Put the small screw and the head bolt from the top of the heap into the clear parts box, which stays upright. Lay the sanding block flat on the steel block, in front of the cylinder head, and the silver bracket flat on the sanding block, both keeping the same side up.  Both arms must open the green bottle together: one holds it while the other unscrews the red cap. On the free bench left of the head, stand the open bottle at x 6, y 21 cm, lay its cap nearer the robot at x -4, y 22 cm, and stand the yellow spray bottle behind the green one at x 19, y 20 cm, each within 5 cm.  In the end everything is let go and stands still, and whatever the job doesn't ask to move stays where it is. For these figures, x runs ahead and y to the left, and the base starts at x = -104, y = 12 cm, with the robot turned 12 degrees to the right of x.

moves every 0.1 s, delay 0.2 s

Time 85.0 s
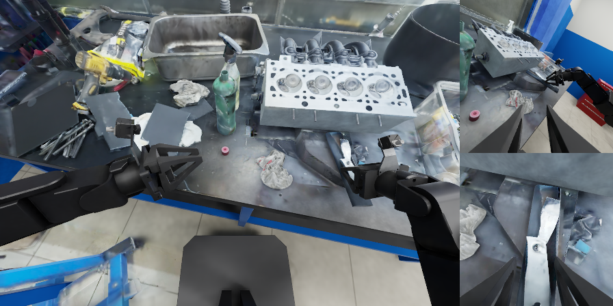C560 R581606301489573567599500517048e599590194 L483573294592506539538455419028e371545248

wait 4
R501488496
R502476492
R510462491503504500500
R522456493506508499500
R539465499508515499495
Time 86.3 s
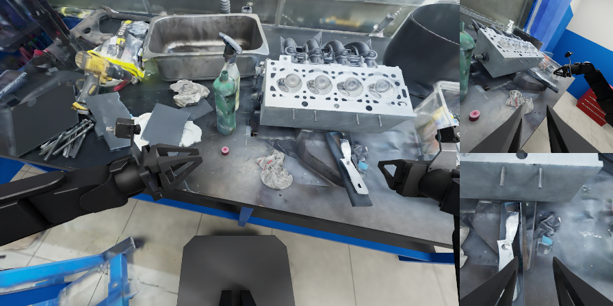C560 R598593298508569572600499490043e598589191 L483573294592506539538455419028e371545248

R544508514509525498500
R544514513508526499500
R545516514507526499500
R538514513506521499500
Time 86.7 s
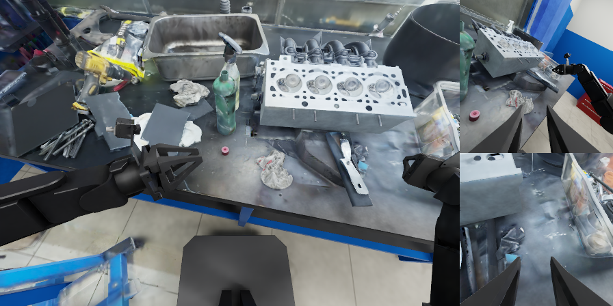C560 R617596301538560570589497455038e589596196 L483573294592506539538455419028e371545248

R530512511505516500500
R517507504502509500500
R507501503501503501500
R503496501
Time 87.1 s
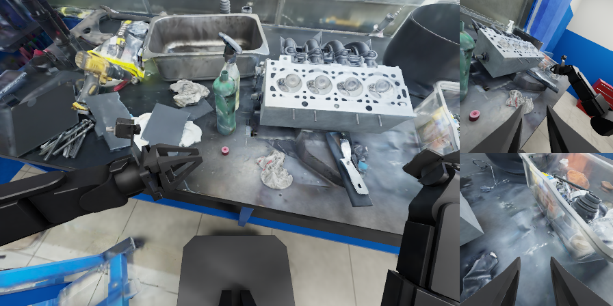C560 R630602305557554562574498433038e582602206 L483573294592506539538455419028e371545248

R503496501
R503496501
R503496501
R502496501
R501497501
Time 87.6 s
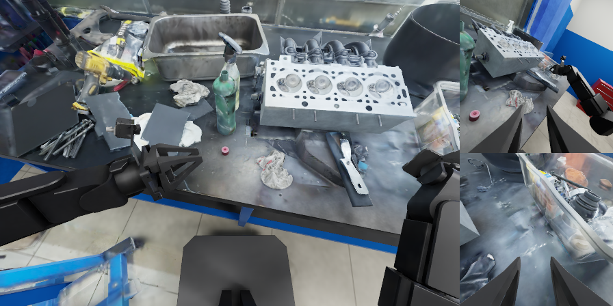C560 R631602305558554561573499432038e582602207 L483573294592506539538455419028e371545248

R501498501
hold
hold
hold
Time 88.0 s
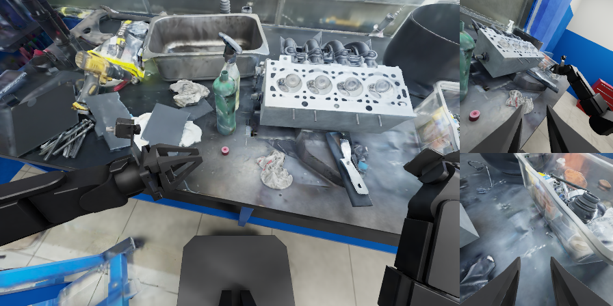C560 R631601306558554561573499431038e582602207 L483573294592506539538455419028e371545248

hold
Re513494495
Re526488492
R498500501499498499500e535483489
R498502498e535482489
R496502500e536480492
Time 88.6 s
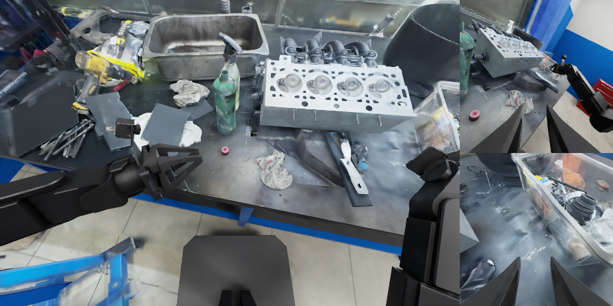C560 R633601306559553561571501430038e587600207 L483573294592506539538455419028e371545248

Re540477494
R500499498e542474496
R498500498e542472497
R498500498e541471500
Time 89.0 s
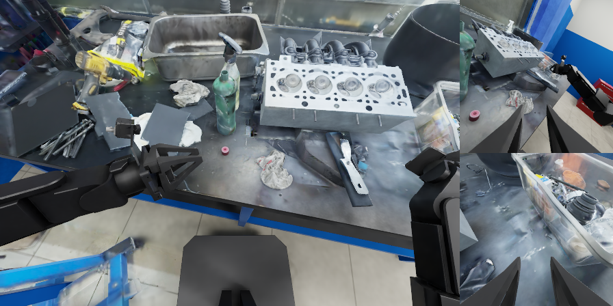C560 R632601306559553561572500430038e598594204 L483573294592506539538455419028e371545248

Re541469503
R500502497e540468505
R501502497e539467507
R501502497e538466510
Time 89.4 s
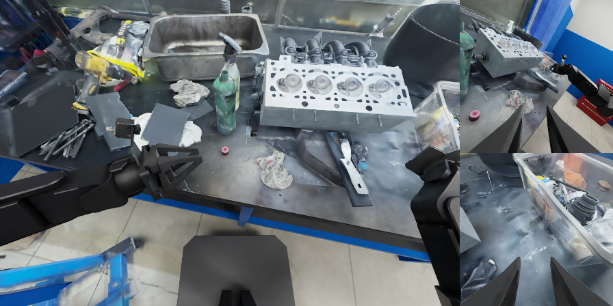C560 R632600306558553562572501431038e610586205 L483573294592506539538455419028e371545248

R501501497e537465513
R501502496e535464514
R501502496e533463516
R502502496e532462518
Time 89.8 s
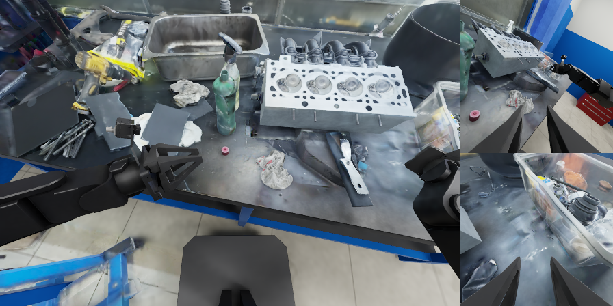C560 R632600307558553562572502431038e621577208 L483573294592506539538455419028e371545248

R503500496e530461520
R503499496e528461522
R502499497e526461524
R503499497e524459525
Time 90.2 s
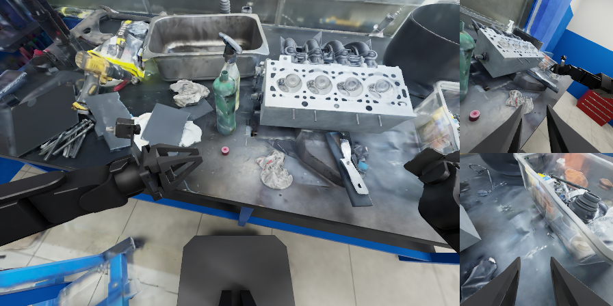C560 R631601306557553562572502431038e630567212 L483573294592506539538455419028e371545248

R503502495e525455527
R503502495
R504496497498500497500
R502500496e514472516
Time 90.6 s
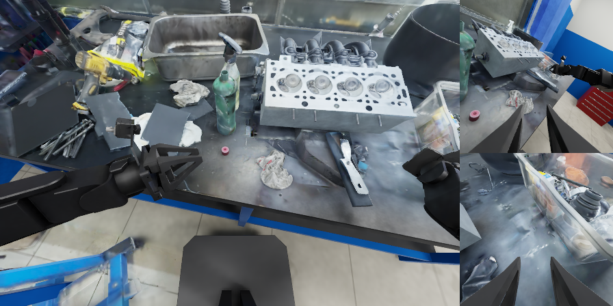C560 R631602306557554562572502431038e635560217 L483573294592506539538455419028e371545248

R502500496e513473516
R505496497499501497500
R505497496498501498500
R501502495
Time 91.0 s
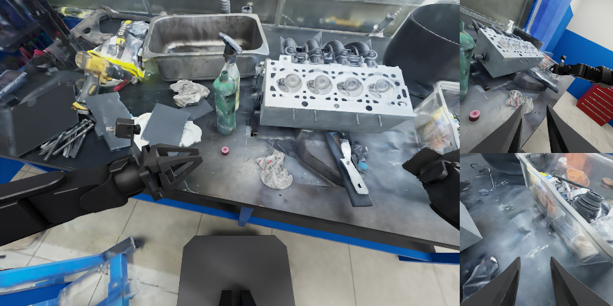C560 R631601307557553562573501432038e637555220 L483573294592506539538455419028e371545248

R500502496
R501500498
hold
hold
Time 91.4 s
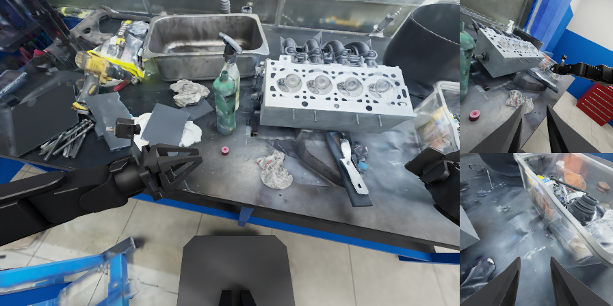C560 R632601306559553561573500431038e638553221 L483573294592506539538455419028e371545248

hold
hold
hold
hold
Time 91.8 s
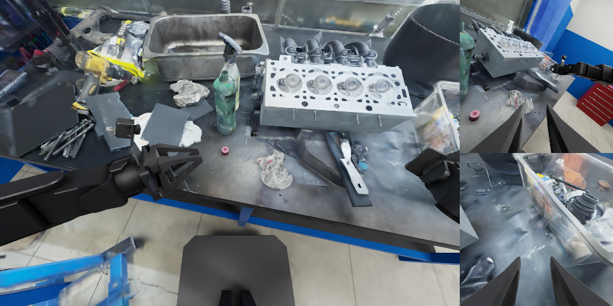C560 R632601306558554561572500431038e639552221 L483573294592506539538455419028e371545248

hold
R507511504501507499495
R514522509502514497495
R520538514503522498500
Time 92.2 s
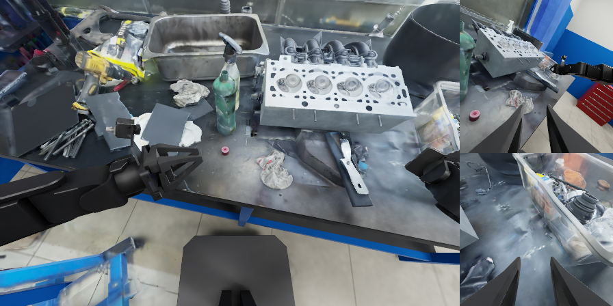C560 R632601306560553560571499430036e638554222 L483573294592506539538455419028e371545248

R524548513502526497500
R526541511501523498500
R524533505499518499500
R527521502499515497500
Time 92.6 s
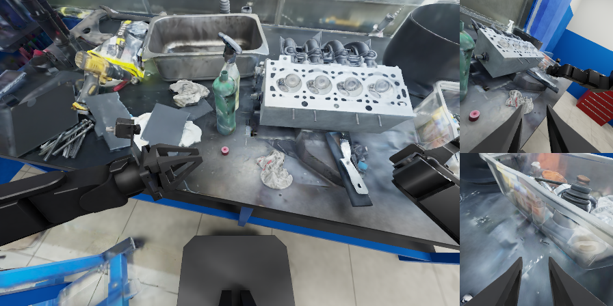C560 R639613312576548545550502413033e628570230 L483573294592506539538455419028e371545248

R527517503499515498500
R515513501499509500500
R506508497499504500500
R503504496
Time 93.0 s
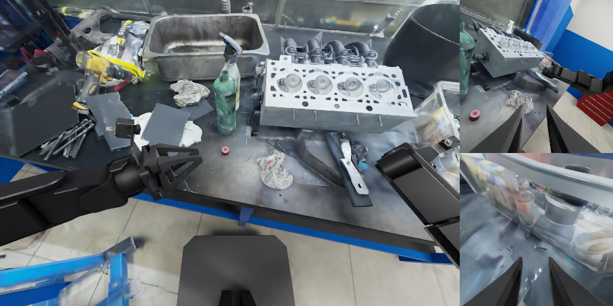C560 R647620315584546530533500406033e621578236 L483573294592506539538455419028e371545248

R502504496
R501504496
R501504496
R500504496
R501503497
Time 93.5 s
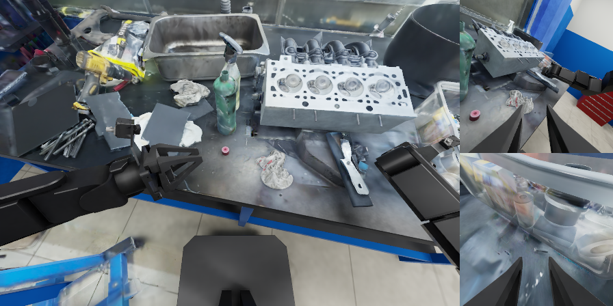C560 R648621315584546528532500405033e620579237 L483573294592506539538455419028e371545248

R501501498
hold
hold
hold
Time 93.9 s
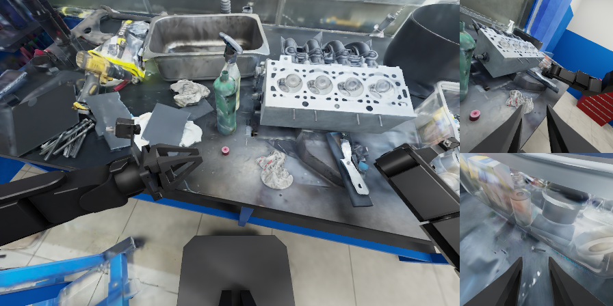C560 R648622314585546527531499405033e620579237 L483573294592506539538455419028e371545248

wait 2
R505501501500503500500
R510503502500507500500
R512504503500508500500
R512501506501507500500
R511500504501504500500
R509500504
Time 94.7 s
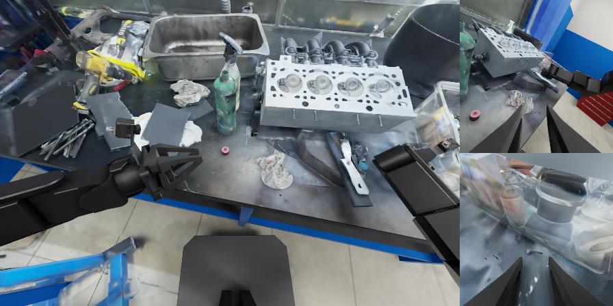C560 R651624314586546520524499403033e618581239 L483573294592506539538455419028e371545248

R507501503
R506500504
R505501503
R505502502
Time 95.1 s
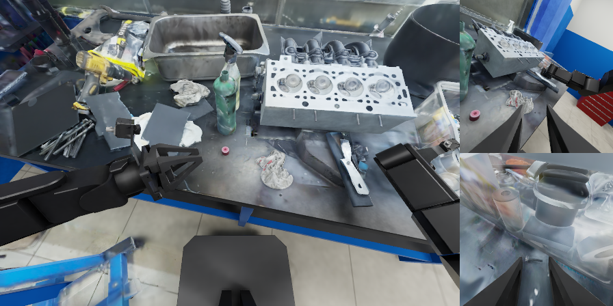C560 R653625314587546519522499402033e618581241 L483573294592506539538455419028e371545248

R504502500
R504502499
R504502499
R503501499
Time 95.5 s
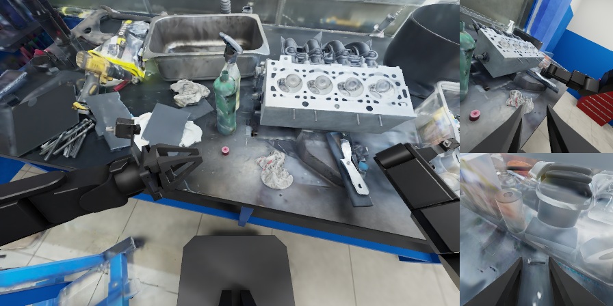C560 R654625315587545520522500402033e617581241 L483573294592506539538455419028e371545248

R504502499
R503502500
R503501499
R503502499
R503502500
R503501500
R503502499
R503502500
R503502499
R503502499
R503502499
R503501500499503500493
R503501500499506500493
R502501500500506500500
R501501499500505500500
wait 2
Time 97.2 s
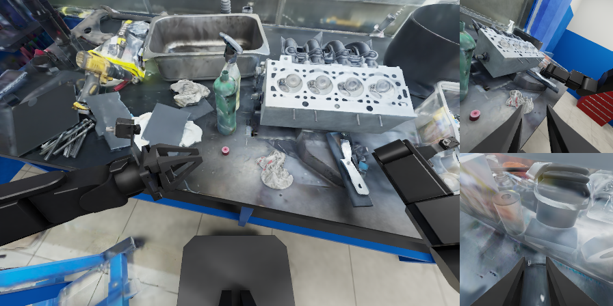C560 R655625315588545515517500401026e615582243 L483573294592506539538455419028e371545248

hold
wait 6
R500501500499500500494
R500500500499500500494
hold
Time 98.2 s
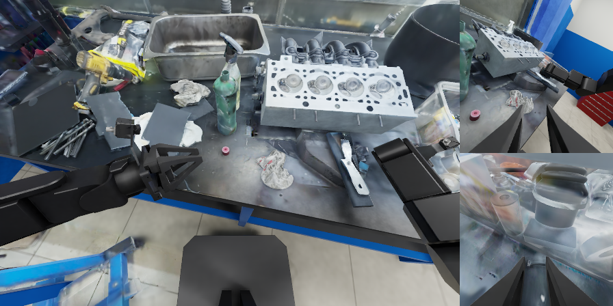C560 R655625315589545513515500401025e615583244 L483573294592506539538455419028e371545248

hold
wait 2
R500499500500500500493
R500499500500500500493
R500499500500500500494
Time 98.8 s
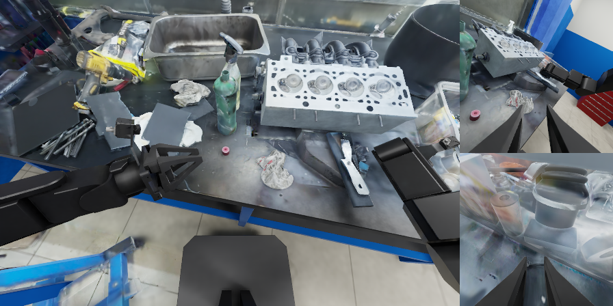C560 R655625315588545512514500401021e615583245 L483573294592506539538455419028e371545248

R500499500500500500504
hold
R498494500
R496489499
R490486502501494500500
R487483504502489499500
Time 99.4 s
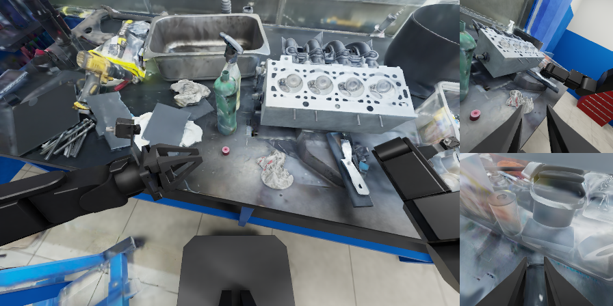C560 R655625314588546510512498401021e615582244 L483573294592506539538455419028e371545248

R486483501502487499500
R483485502502487500500
R489489503502491499500
R494493504501496500500
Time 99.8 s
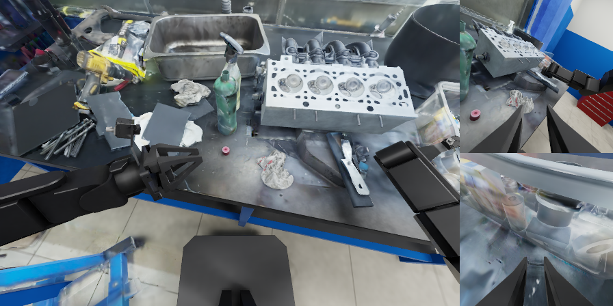C560 R650621314586546521524499403021e619580240 L483573294592506539538455419028e371545248

R497496503
R499495504
R500494504
R499494504
